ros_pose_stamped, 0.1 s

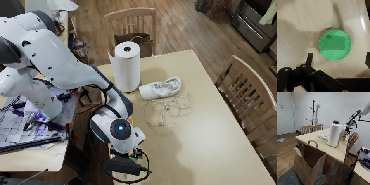R 490 -310 71, 0 0 -100, -99 15 0, 87. Camera 551 -534 938, -1 57 -82, 100 0 -1
pose: {position: {x: 0.4898, y: -0.3098, z: 0.0710}, orientation: {x: -0.653, y: 0.758, z: 0.001, w: 0.001}}
gripper: {position: 0.0875}

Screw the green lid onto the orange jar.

pose: {position: {x: 0.4899, y: -0.3116, z: 0.0461}, orientation: {x: -0.655, y: 0.756, z: 0.002, w: 0.000}}
gripper: {position: 0.0876}
